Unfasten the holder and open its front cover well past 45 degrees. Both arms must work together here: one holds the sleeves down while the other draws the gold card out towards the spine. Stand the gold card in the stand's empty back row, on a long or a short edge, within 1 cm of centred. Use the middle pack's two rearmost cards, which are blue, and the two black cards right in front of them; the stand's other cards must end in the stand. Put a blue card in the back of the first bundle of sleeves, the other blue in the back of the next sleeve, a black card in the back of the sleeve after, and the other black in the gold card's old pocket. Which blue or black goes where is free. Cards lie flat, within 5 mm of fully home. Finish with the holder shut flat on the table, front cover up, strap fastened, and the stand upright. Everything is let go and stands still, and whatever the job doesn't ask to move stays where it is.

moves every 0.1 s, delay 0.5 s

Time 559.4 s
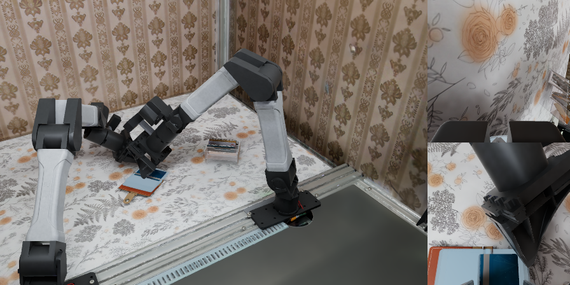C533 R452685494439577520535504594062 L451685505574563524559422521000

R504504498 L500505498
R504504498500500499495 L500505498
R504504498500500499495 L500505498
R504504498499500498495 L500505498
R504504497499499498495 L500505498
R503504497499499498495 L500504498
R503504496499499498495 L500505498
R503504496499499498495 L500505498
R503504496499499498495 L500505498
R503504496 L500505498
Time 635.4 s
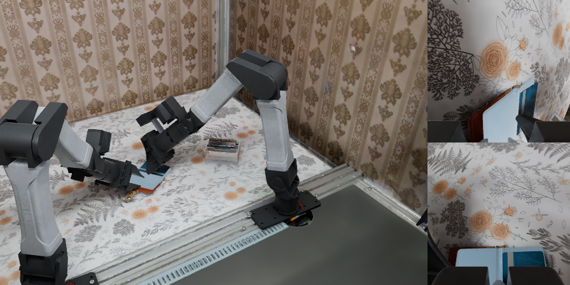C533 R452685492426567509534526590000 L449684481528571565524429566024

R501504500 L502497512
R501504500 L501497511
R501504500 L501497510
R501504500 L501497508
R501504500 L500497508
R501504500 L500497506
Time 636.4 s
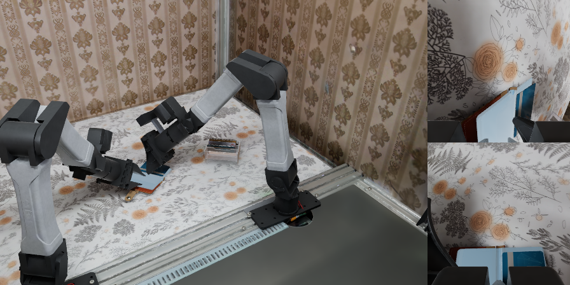C533 R452685492426567509534526590000 L450684483529570565524429566024

R501504500 L501497502
R501504500 L501497501
R501504500 L501498500
R501504500
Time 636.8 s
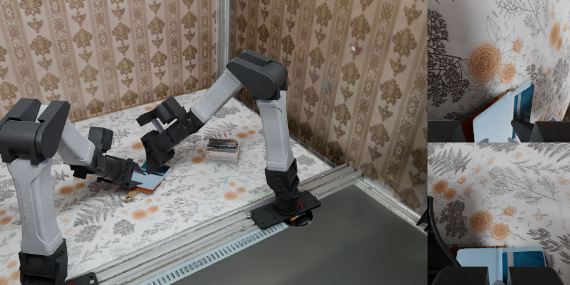C533 R452685492426567509534526590000 L450684483528570565525429566024

R501504500
R501504500
R501504500
R504501499 L501497501
R506497499 L500496501
R508493499 L500494501502500500500
R509489500 L500493502
R508485500 L500492502
R506481502 L500490502503500500500
R504477503502500503500 L500490502503500500500
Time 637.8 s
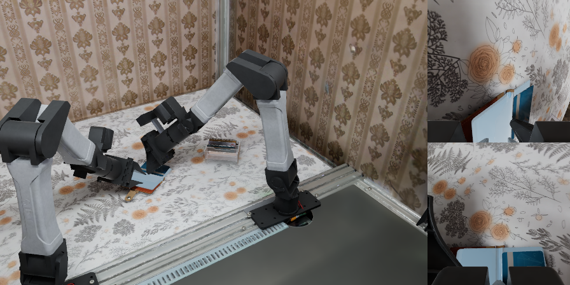C533 R452685492426567509535526590000 L450683484528570565524429566024

R503474505502500505500 L500490502503500500500
R499467510502499505500 L500490502503500500500
R495460515502497505500 L500490502503500500500
R490452521503496507500 L501491502503500500506
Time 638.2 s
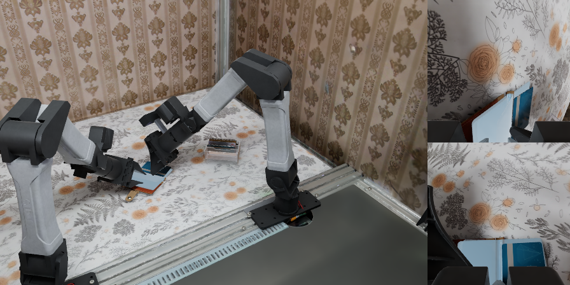C533 R457685491429570508536527589000 L450683484528571565524429566024

R483444526505495510500 L502494502503500500506
R480438529506495512500 L502496502503500500500
R473439526508495516500 L501497502
R475439526508495516500 L501497501503499500500
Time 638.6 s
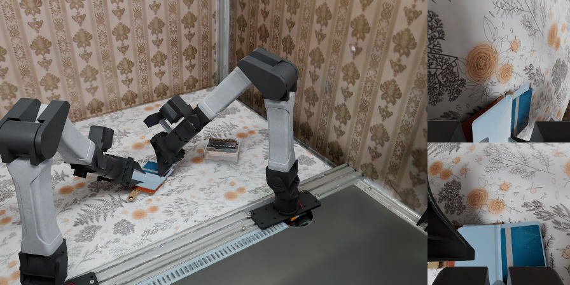C533 R463685489434575505538528588000 L450682484528570566524429566024

R488440523505492512500 L502496503500499501509
R496437527503490511500 L502495505497499502509
R501437530504488511500 L502493507495499502505
R505440529504487512500 L502489512497499502500
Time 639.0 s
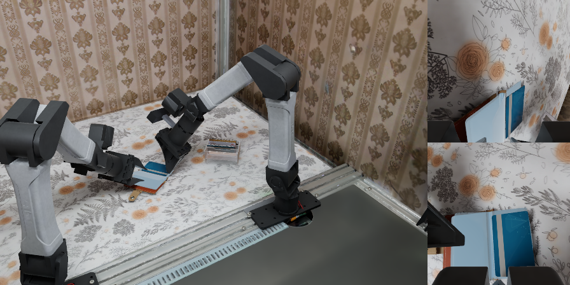C533 R468682491441581499539529587000 L451680485528568568524427564030

R508444528504486511500 L503489513496500502500
R511448529505486511500 L504491513495500503500
R511452531506485511500 L505494515494500503500
R513458532505485509500 L505499515493500503500
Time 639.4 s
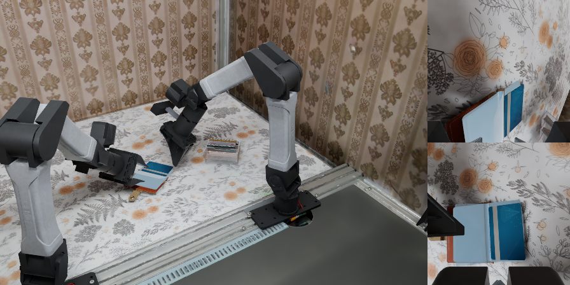C533 R475677493447584490538534586000 L452679485527570566525429565040

R514465533505485508500 L505507515492500504500
R515471535506485508500 L504511515491499504500
R515480536509487509500 L505514516491499504500
R514487537510489510500 L504516515491499503500
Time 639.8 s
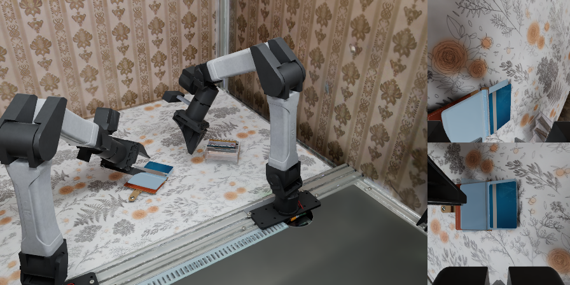C533 R487668495453585476532541585000 L453673489525573563527432568040

R506489533511492510500 L503518511493499503500
R503491532512493509500 L502519508493500503500
R502492531512494508500 L502519506493500503500
R503492531512495507500 L502519507494500502500
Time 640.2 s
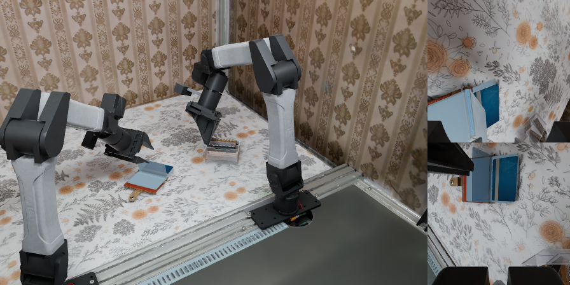C533 R498662498461584462525549583000 L455669494523578558529437572040

R503493531512496507500 L501518506495500502500
R501492530512497506500 L501518504495500502500
R498491529512498506500 L500518503495500502500
R494489527513498506500 L501519504494500502500
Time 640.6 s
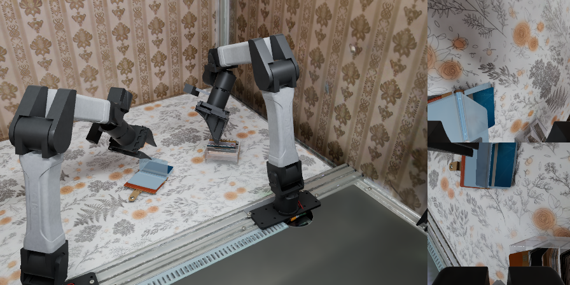C533 R505663501463582457519552583000 L457670498521581554530442576040

R492488526513499506500 L501521505493500502500
R491487526513500506500 L502522506493500502500
R491487525513500506500 L502522505494500502500
R491487525513500506500 L502520503495500502500
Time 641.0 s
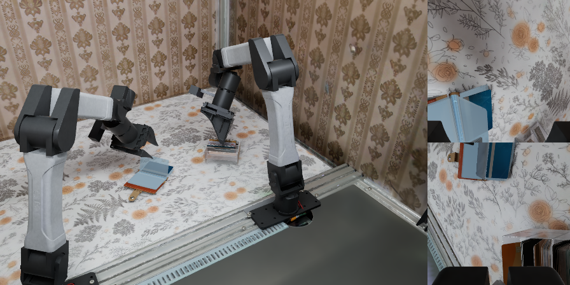C533 R509665503464582455516553583000 L457670500520583552531444577040

R492488522511500506500 L501519501495500501500
R494490516508500504500 L500518500496500501500
R496492509506500503500 L499518500496500501500
R497495504504500502500 L499518499496499501500
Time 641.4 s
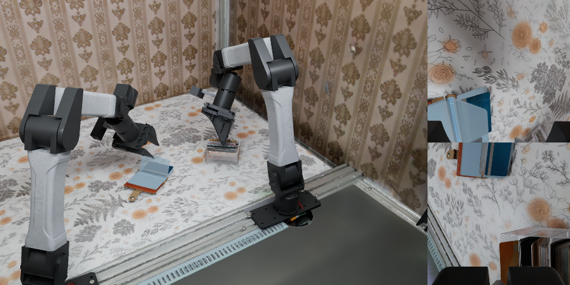C533 R510665504465582455515553584000 L458672502519585550531447579040

R499496501 L499518499496499501500
R499496500 L499515499496500501500
R500498500 L499509499
L500503500
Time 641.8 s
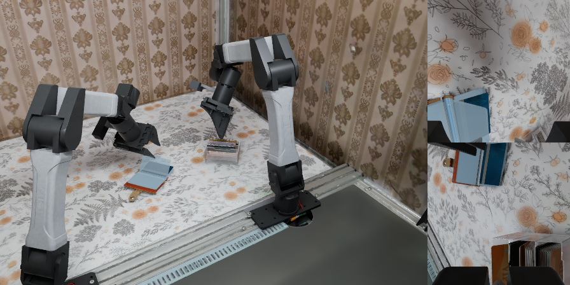C533 R508664508462584461514547587000 L458672503519585549532448579040

hold
L500498501
hold
hold
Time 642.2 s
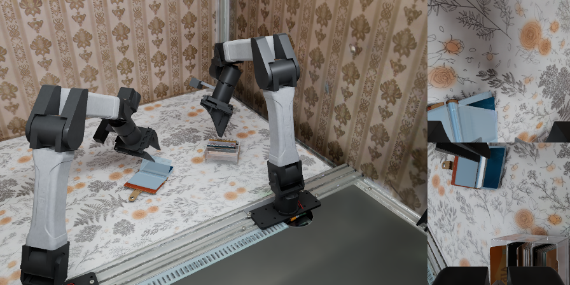C533 R508663509461584463513545588000 L458676502518587546532451581040

hold
hold
hold
hold
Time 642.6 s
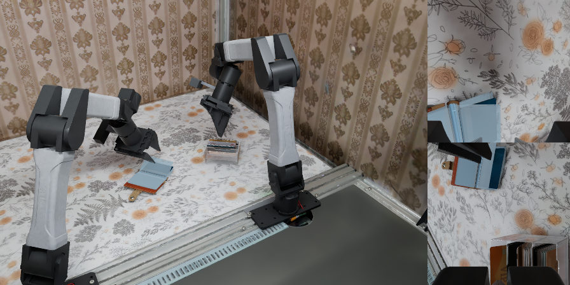C533 R508662509461584463513545588000 L458677502518587546532451581040

hold
hold
hold
hold
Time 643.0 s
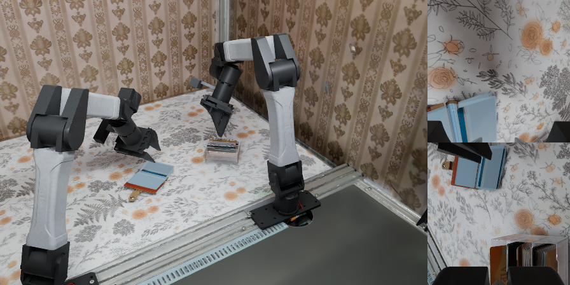C533 R508662509461584463513545589000 L458677503518587546532451581040

R500503500506500499500
R500507500513500498500
R502509495516500495500
R504511491515501493500
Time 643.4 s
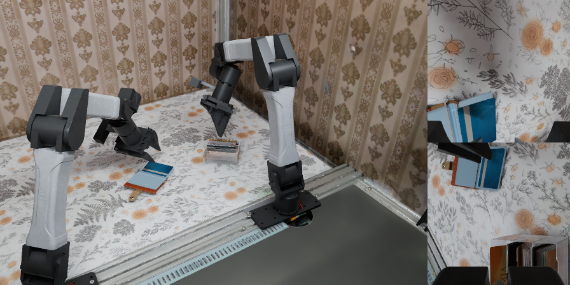C533 R508662509461584463513545589000 L458677502518587546532451581040

R504511490508501493500
R506511490503502493500
R505512492501502494500
R503512491501501495500
R502510491500500496500
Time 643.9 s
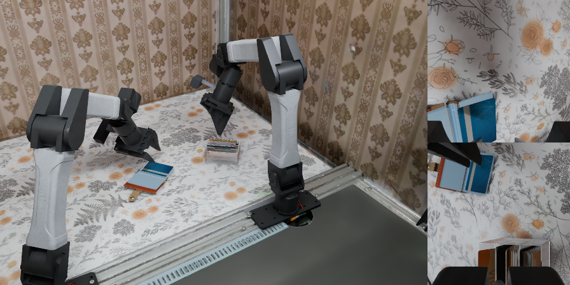C533 R507663512458589480512527596000 L458677502518587546532451581040

R502510491500500496500
R502511492501501497500
R502510491500501497500
R502507491498500497500
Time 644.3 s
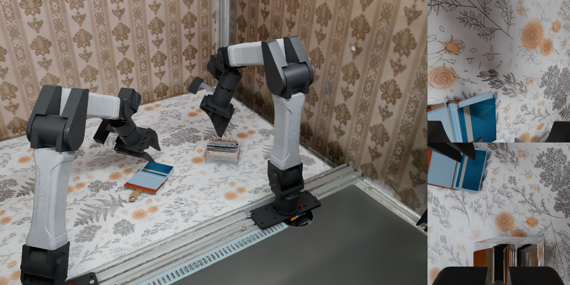C533 R507665512461592489513518597000 L458677502518587546532451581040

R501506491497500497500
R500506492497500497500
R500506492497500497500
R501506493497500498500
